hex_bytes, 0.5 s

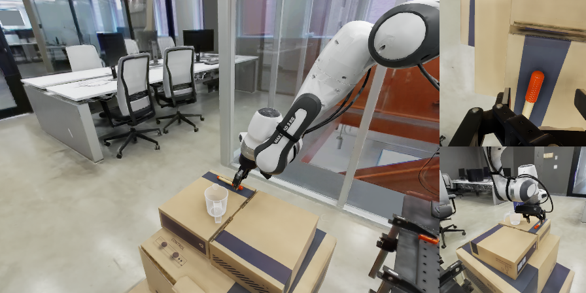R 71 564 760, -22 95 23, -53 8 -84, 71. Camera 613, -1 47 88, 100 2 0

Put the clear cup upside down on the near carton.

89B8FF5C5A8C9A2479000
